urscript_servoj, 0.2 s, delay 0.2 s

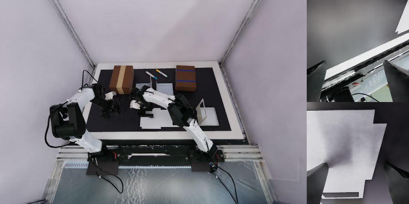R joints 51 139 116 -67 1 -38, 297 26 17, 2 0 -100, 100 0 2, 87. L joints 6 97 62 -61 26 10, 240 264 74, -3 -46 -89, -2 -89 46, 89. Camera -101 -15 855, 49 3 -87, 1 -100 -3
servoj([0.8861, 2.4260, 2.0299, -1.1666, 0.0254, -0.6712]) # right
rq_move(17) # right
servoj([0.1087, 1.6891, 1.0833, -1.0633, 0.4578, 0.1676]) # left
rq_move(13) # left

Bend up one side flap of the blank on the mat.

servoj([0.8751, 2.4944, 2.0698, -1.2079, -0.0288, -0.6730]) # right
rq_move(58) # right
rq_move(10) # left
